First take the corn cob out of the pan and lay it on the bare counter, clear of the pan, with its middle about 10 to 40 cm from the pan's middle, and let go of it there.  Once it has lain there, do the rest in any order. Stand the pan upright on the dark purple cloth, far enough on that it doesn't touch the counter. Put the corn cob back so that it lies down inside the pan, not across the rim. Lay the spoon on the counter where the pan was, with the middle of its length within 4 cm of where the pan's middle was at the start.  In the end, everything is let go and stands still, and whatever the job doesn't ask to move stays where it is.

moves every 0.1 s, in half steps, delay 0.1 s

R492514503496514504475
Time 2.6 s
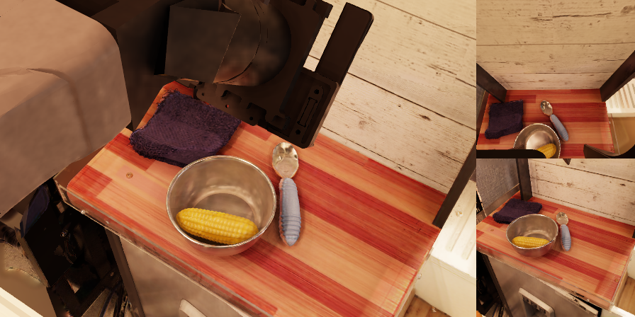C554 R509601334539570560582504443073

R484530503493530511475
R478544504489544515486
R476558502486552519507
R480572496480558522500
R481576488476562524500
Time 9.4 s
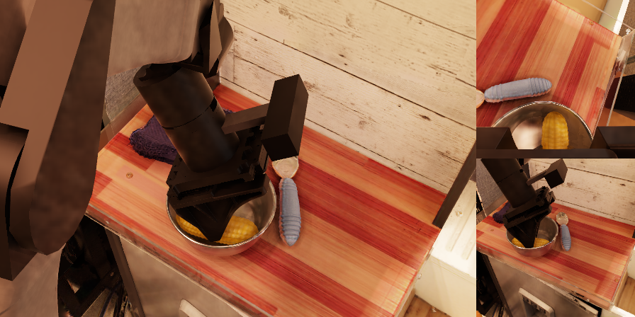C554 R496650333543586473479480404026

R514360497514484499490
R536380479518480499490
R559416461518480499490
R572460448512480501490
R551490458504482502490
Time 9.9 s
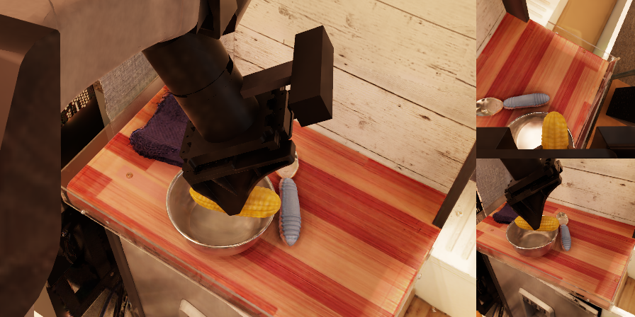C554 R502634329545587482485488402026

R548500474510478501490
R553500484518476500490
R564498479524474500490
R557490487522480498490
R548508502524478498490
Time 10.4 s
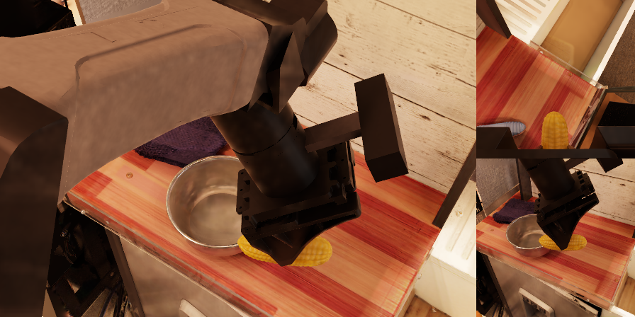C554 R513637319544588485493486401026

R535524515524474498490
R529536516524474500490
R531530513524478498490
R526520522524484496490
R516514529522486494490
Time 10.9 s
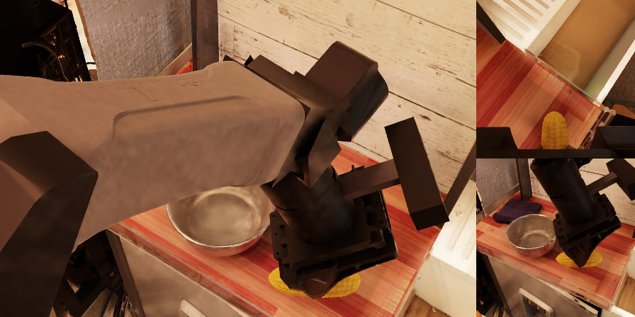C554 R521645314544589494502492400026

R506510530518488497490
R502508524516492497490
R502508520514494499490
R499512516512494499490
R497512514510494501490
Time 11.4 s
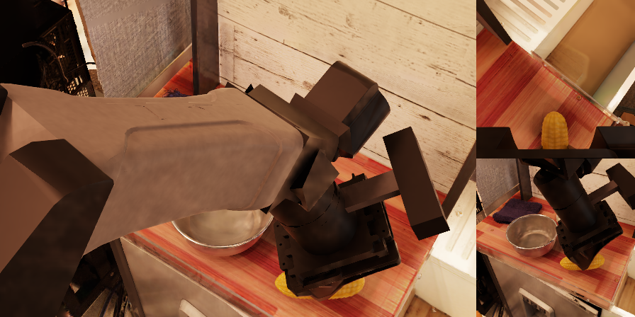C554 R522649315547588500506497400026

R497514514510496501490
R497510514510496501490
R497506512508496503490
R497504512508496503490
R497502512506496503490
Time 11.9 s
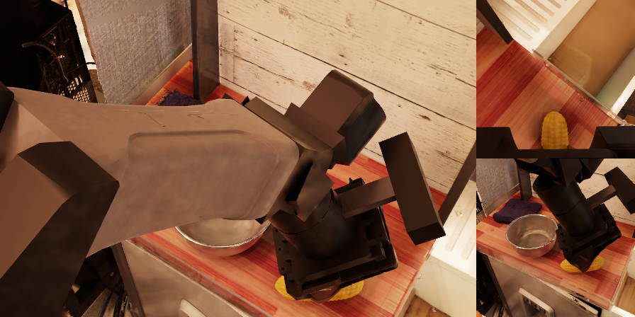C554 R522650316548588502507498400026

R497502510506498503490
R497502510506498503490
R497502508506498503490
R497502506
R498502502
